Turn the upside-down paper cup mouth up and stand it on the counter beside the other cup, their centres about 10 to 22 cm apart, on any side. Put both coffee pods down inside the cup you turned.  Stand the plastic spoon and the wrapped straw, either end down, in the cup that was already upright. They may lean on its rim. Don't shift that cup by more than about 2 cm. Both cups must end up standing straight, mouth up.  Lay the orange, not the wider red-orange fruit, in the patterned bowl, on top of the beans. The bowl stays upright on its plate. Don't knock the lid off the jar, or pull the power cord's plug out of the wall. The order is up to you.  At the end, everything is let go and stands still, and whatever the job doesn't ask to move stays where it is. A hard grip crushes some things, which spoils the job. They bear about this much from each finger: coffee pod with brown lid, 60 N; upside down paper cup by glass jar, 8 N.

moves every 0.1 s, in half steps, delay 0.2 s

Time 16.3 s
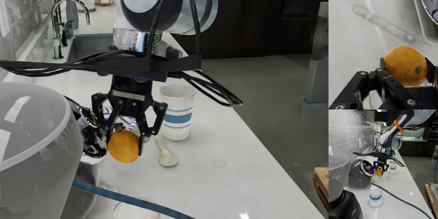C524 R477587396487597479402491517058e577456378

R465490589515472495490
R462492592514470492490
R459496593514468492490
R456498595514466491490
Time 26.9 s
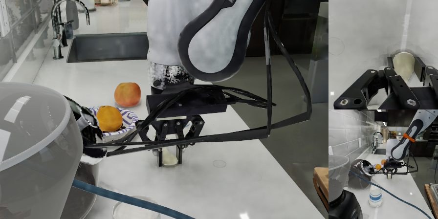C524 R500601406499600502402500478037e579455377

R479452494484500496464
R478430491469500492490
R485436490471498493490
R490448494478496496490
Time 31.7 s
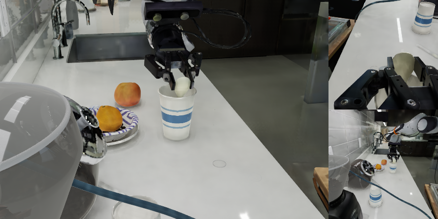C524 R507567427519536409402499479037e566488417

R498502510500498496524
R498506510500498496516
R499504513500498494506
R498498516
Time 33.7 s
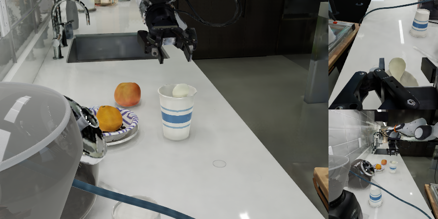C524 R504555438522536409403501477060e565500423

hold
R500502483500502500528
R499502470503502499528
R498504439505504498524
R497506415510506495515
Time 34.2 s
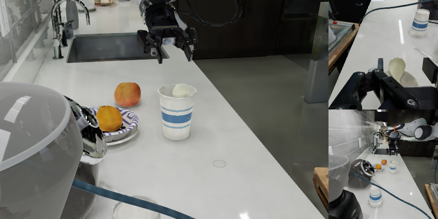C524 R504555437522535409403501477073e565499422

R499502405512506496505
R505498394513506494500
R513500391515508495500
R518504389515510495500
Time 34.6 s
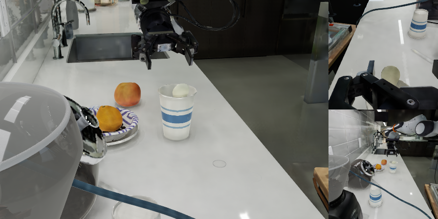C524 R500557424522537410403504478088e564489416

R522504416512510496500
R523504414512512496500
R520508411512514498500
R517512401512514498500
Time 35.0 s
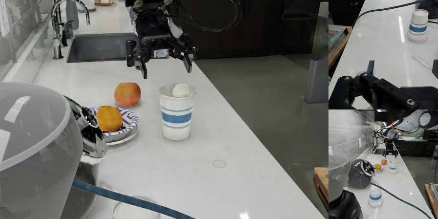C524 R500557412521540411402508480088e566478408

R518510421510512497500
R518512417509512499500
R513514413508516501500
R512518404508518501500
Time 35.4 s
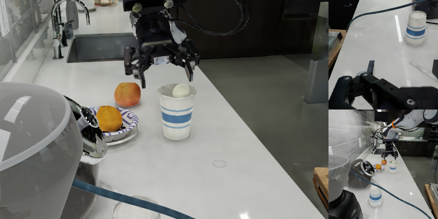C524 R499558401518541411402510485088e568471401

R515514422508516501500
R515516418508518501500
R512518415507520503500
R510522403507524505500
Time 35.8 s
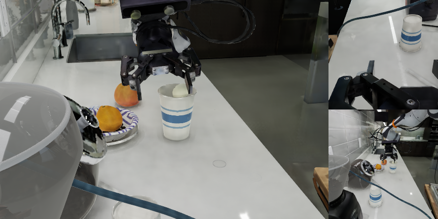C524 R497560389511541410401510492088e571466396

R517518423507518503500
R518520421507520503500
R513522417507524505500
R508528409504530506500
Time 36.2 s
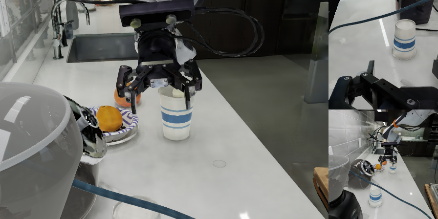C524 R495562378502540409400508501088e574462391

R516524427505522504500
R521528424506522507500
R517528423505524509500
R515532418505528510500
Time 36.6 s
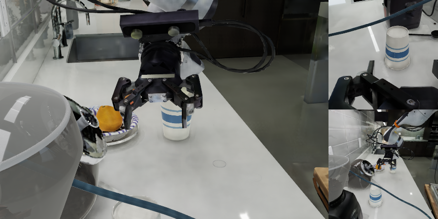C524 R492565367491538408401508513088e577458387

R521530431507522509500
R524528439507518509500
R524526449509516510500
R524524456510516508500
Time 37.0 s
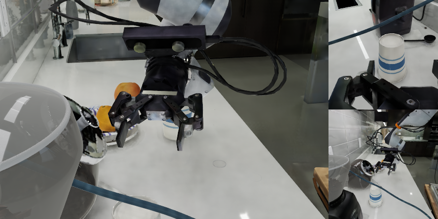C524 R490567357480535408403506523088e578456384

R526524461510514508500
R528522468510510506500
R530522473510508506500
R528520479511508504500
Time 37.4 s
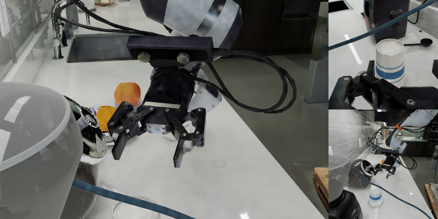C524 R489568351472533410405504531088e579455381

R527520481511506504500
R527520481511506504500
R528520479511506504500
R530520484513504505500
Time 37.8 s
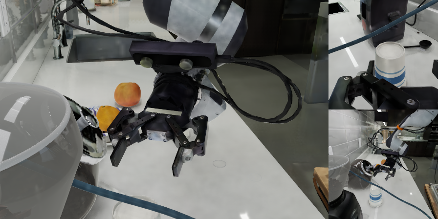C524 R488569348469532410406504534088e580455380

R532520491513502505500
R534518496514500503500
R532516500514500503500
R532516500514500503500
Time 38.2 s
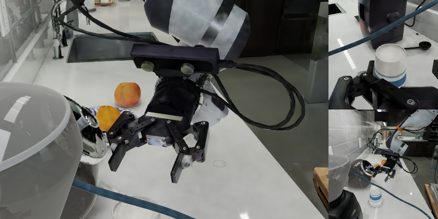C524 R488570346467531411407503535088e580455379

R532516500514500503500
R531512497510500502500
R526508495506500500500
R515504495
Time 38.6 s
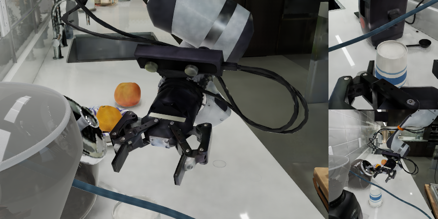C524 R490571346467534412407500536088e581454378

R505502498
hold
R496502500
R496504500
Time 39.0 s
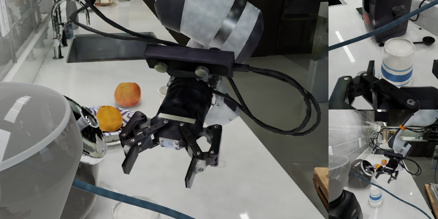C524 R492571346467536413407500536088e584453377

R496504500
R496504500
R496504500
R496504500
R496504500
R496504500
R495502502
R495500502
R496498500
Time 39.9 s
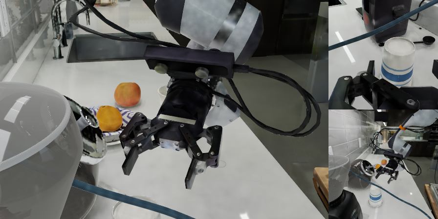C524 R492572346467536413407500536088e583453377

hold
hold
hold
hold
